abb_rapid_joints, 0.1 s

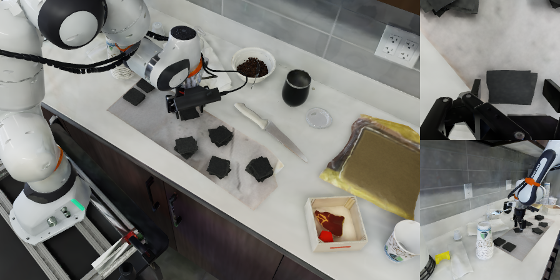R joints -15 16 10 -144 -10 160 -60, 462 -26 12, 0 -1 -100, -90 44 -1, 75. Camera -50 -661 1043, 39 41 -82, 72 -69 0
MoveAbsJ [-15.1,16.2,10.3,-143.9,-9.7,159.8,-60.4], vmax, fine, tool0;
g_MoveTo 75.5;

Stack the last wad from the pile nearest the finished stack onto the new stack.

MoveAbsJ [-15.6,16.5,10.9,-143.7,-9.2,159.8,-60.8], vmax, fine, tool0;
